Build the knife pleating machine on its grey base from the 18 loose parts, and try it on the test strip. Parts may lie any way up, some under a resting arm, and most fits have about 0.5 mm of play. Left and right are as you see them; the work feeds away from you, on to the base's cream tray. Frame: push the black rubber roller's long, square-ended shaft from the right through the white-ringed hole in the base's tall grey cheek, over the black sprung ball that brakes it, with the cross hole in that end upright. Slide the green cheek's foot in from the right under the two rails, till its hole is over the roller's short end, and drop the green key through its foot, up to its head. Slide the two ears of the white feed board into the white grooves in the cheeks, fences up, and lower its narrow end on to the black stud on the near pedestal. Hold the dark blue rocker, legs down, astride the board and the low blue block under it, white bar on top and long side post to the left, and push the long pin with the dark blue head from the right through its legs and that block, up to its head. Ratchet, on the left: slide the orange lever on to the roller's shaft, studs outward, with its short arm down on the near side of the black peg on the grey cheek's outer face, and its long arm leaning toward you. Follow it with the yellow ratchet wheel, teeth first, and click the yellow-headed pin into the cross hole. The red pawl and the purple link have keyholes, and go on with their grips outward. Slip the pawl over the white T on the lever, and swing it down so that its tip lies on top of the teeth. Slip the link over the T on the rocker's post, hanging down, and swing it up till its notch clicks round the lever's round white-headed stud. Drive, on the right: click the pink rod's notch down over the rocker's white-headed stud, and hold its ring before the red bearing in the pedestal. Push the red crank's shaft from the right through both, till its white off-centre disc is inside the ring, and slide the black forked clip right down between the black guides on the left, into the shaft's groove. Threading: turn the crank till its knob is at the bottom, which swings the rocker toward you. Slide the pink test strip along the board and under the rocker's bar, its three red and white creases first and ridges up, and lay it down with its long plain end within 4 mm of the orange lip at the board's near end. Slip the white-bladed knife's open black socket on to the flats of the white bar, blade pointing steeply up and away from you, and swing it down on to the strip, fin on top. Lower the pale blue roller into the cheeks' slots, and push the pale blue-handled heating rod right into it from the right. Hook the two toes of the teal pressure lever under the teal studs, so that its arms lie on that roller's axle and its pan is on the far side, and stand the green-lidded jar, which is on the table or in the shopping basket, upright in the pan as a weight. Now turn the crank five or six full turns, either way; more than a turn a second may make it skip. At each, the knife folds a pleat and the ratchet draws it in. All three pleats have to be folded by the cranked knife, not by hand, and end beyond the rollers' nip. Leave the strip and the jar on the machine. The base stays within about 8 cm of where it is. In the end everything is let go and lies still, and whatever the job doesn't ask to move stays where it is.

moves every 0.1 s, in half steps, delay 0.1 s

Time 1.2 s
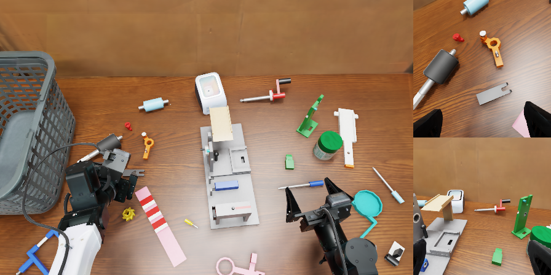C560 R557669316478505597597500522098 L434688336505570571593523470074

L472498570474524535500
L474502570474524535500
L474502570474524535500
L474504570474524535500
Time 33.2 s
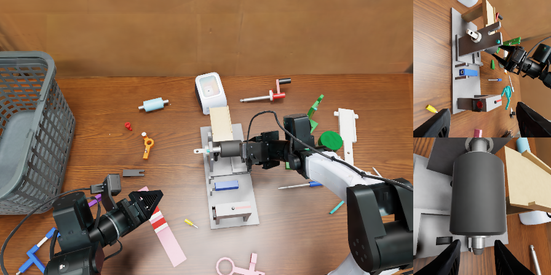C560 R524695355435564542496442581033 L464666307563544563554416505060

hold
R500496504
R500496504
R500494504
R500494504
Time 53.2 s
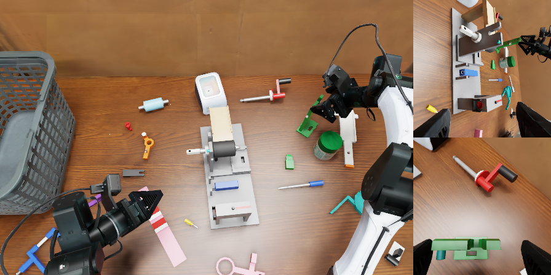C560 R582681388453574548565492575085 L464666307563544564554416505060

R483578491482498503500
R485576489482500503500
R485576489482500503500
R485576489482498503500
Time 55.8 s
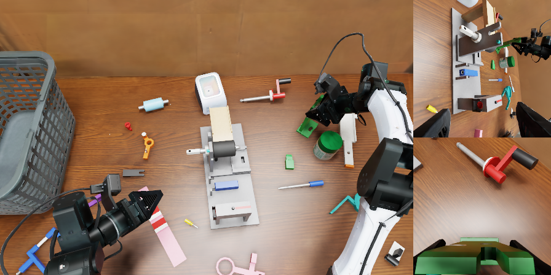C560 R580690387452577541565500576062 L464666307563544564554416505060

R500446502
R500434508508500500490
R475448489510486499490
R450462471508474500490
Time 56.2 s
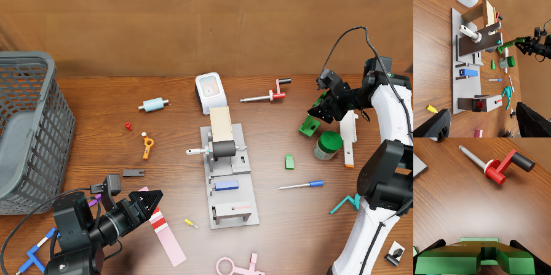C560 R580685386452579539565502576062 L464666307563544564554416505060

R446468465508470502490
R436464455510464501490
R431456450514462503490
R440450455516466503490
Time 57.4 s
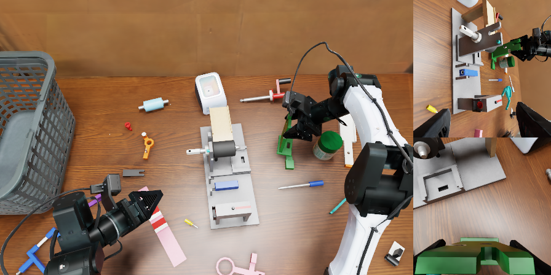C560 R553686366440580509520504598062 L464666307563544564554416505060

R441454451514468507490
R439456453515468509490
R443458453513470509490
R445460453513470509490
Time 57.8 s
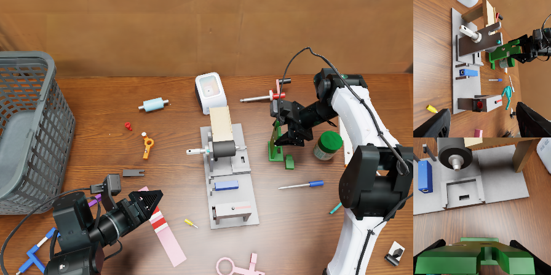C560 R544685358439579499503504600062 L464666307563544564554416505060

R456460464513476509490
R467468474513484509490
R473476481511492509490
R473480481509494510490
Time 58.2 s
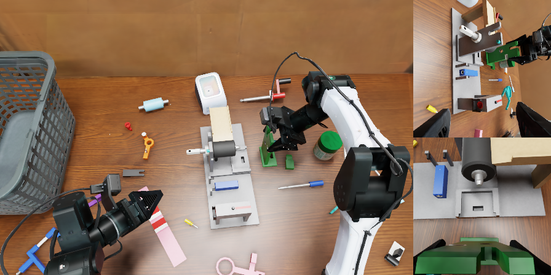C560 R539686354439579493493504600062 L464666307563544564554416505060

R475478485511496509490
R475472489511498509490
R475468489509498510490
R474466491508500508490
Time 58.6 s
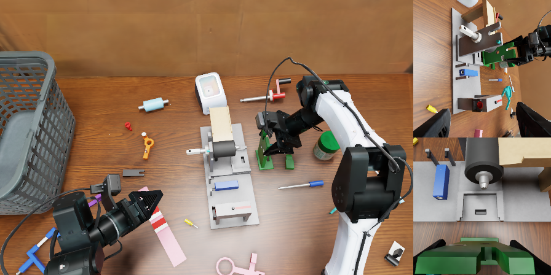C560 R536689354439579492491503600062 L464666307563544564554416505060

R472468492509500510490
R475468489506502508490
R481466489506504508490
R488462493506504508490
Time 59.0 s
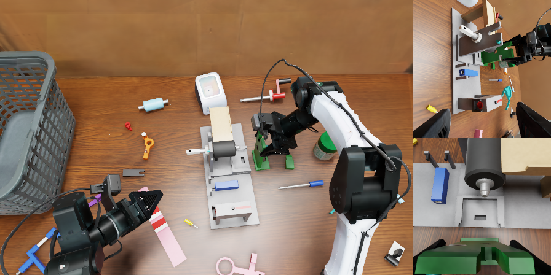C560 R533690353439579492490502599062 L464666307563544564554416505060

R490460493506504508490
R492460492507502510490
R492462492507502510490
R492464496506502508490
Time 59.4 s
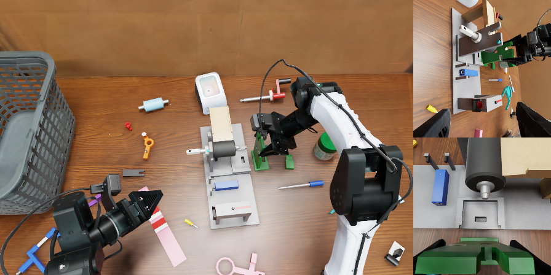C560 R533688353438578493490501600062 L464666307563544564554416505060

R494478498504502506490
R498492498
hold
hold
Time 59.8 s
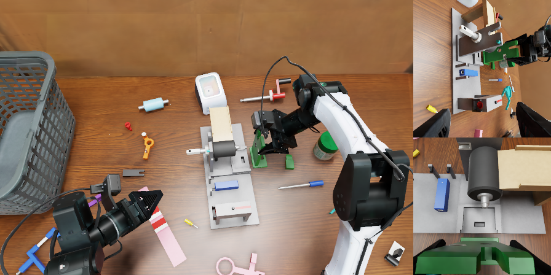C560 R532685352436577495491499600062 L464666307563544564554416505060

hold
hold
R498502502
R494504500498500500490
R490504499
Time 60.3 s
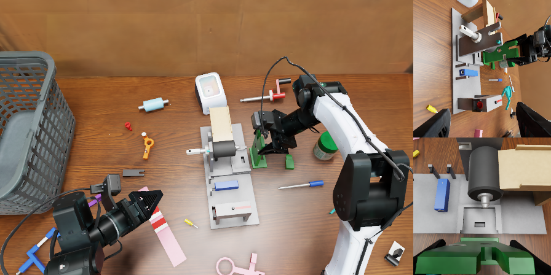C560 R532685353436577496491499600062 L464666307563544564554416505060

R486502499498498502490
R484508499
R484512499
R488512499
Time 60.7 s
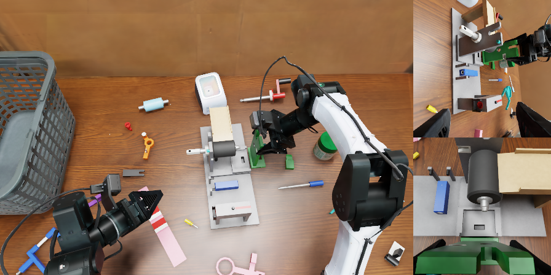C560 R530685353435576496491498600062 L464666307563544564554416505060

R492510496
R494508496
R494508496
R494508496
R494508496
R494508496
R494508496
R494508496
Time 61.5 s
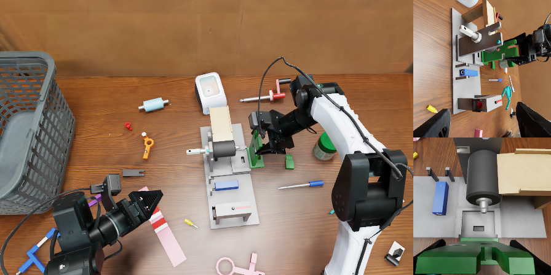C560 R530685353436576496491498600062 L464666307563544564554416505060

R496506498
R496504498
R496504500
hold
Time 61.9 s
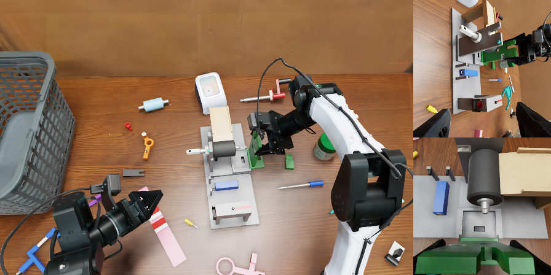C560 R530686352436577495491499600062 L464666307563544564554416505060

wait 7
R492502498496500504490
R488502495496498504490
R486502495496498504490
R482502495496498506490
R476502493496498506490
R474502491494496506490
R469500490494498506490
R465498490496498506490
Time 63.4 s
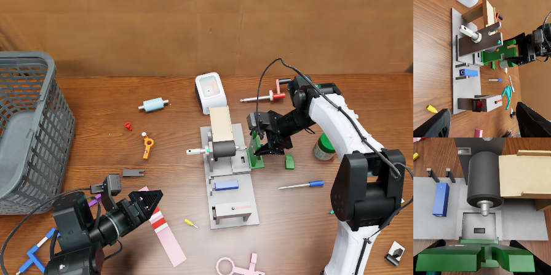C560 R529685352435576495490499600062 L464666307563544564554416505060

R467498490496498506490
R467500490496498506490
R470500492
R482500493
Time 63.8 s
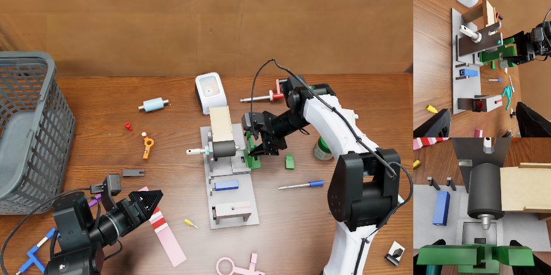C560 R525685352434575493490499599062 L464666307563544564554416505060

R477500491
R474500491
R471500490
R465500490
R461500488
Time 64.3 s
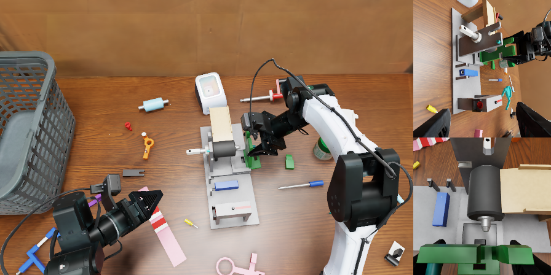C560 R524685352434574494490499599062 L464666307563544564554416505060

R459500488
R455500488
R449500487
R500500500500500500490
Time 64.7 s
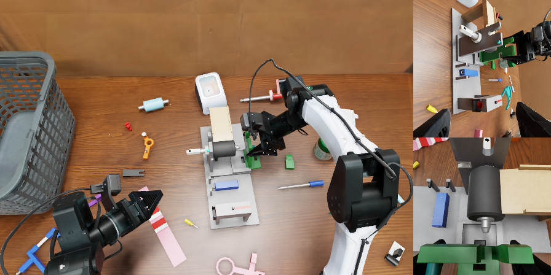C560 R524685352434575494490499600062 L464666307563544564554416505060

R500500500
hold
R496500500
R506500502500500508490
R516500505499502514490
R520500505499502520490
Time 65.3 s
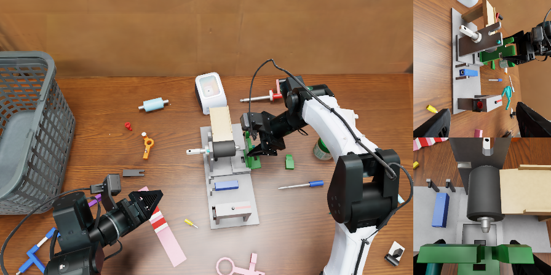C560 R525685352432574494490499600062 L464666307563544564554416505060

R520500505499500524490
R508498502499500518490
R496498500501500512490
R488498499502498506490
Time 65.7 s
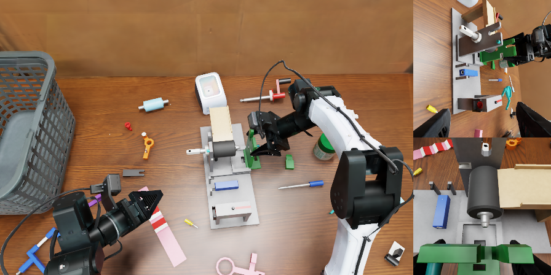C560 R526685352427568494491500600062 L464666307563544564554416505060

R486498497
R488498499
R490498499
R492498498
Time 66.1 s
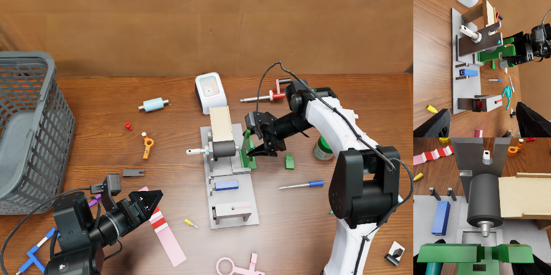C560 R524685352425565493490499599062 L464666307563544564554416505060

R492498498
R494498498
R496500498
R496500498
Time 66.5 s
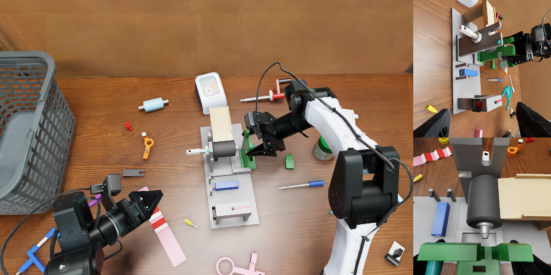C560 R523685352424565493490500600062 L464666307563544564554416505060

R496498498
R496500498
R496498498
R496498498
R492494496502500500490
R486488493502500504490
R479484491502498506490
R475480489503498510490
R469480490502498508490
R463478490502498508490
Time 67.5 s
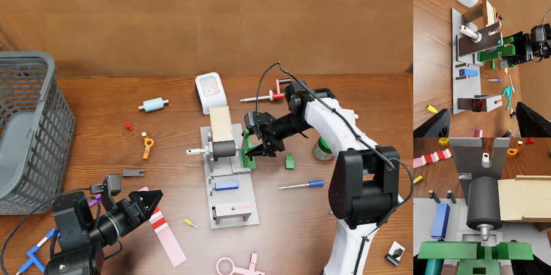C560 R523685352423564493491499600062 L464666307563544564554416505060

R459478488502498506490
R455480488500496506490
R453478488500496506490
R447478487500496506490
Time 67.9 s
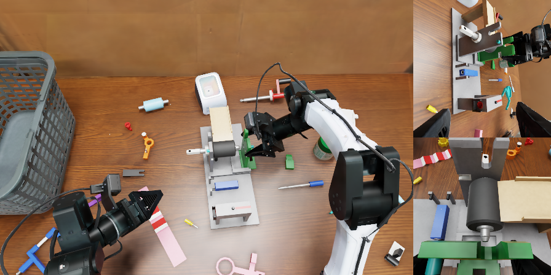C560 R522685352423564493491499600062 L464666307563544564554416505060

R441478487500496506490
R439478485500496506490
R439478485500496506490
R441478485500496506490
R441478485500494508490
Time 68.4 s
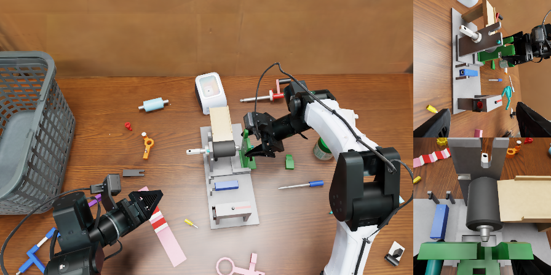C560 R522685352424565494492499600062 L464666307563544564554416505060

R441478485501494510490
R441478485501494510490
R441478485501494510490
R441478485501494510490
R441478485501494510490
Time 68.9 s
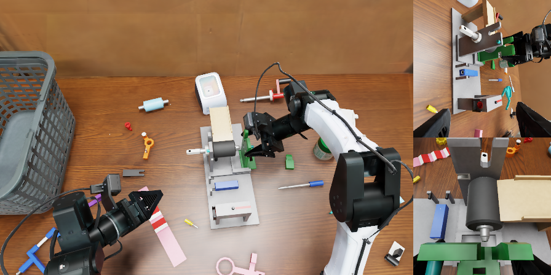C560 R522685352424565495492499600062 L464666307563544564554416505060

R455482488500496508490
R466486492500496506490
R474490493
R482492497500498504490
R486494499
R490496499500498502490
R496496500
R500498502502500502490
R506500504
R506502504502500500490
R506500504
R506500504
R506500504
R506500504
R504500504
R506500504
R506500504
R506500504
R506500504500500500515
R506500504500500500515
R506502506502500498510
R512500507506500494500
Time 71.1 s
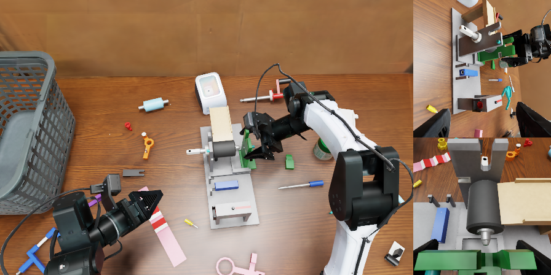C560 R521686351422562493492501600075 L464666307563544564554416505060

R512500507506502492500
R512500507506502492500
R512498505504502494500
R510496503504502494500
